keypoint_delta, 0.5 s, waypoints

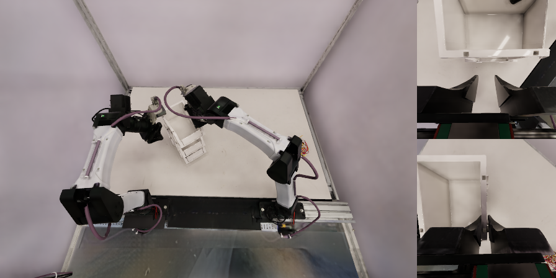R -58 617 447, -39 72 57, 82 -1 57, 13. L -218 643 401, 60 70 38, 55 -1 -83, 44. Camera 842, 0 87 50, 100 1 0

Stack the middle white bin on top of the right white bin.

R497517500514501510493500495 L500500500498500504503500496
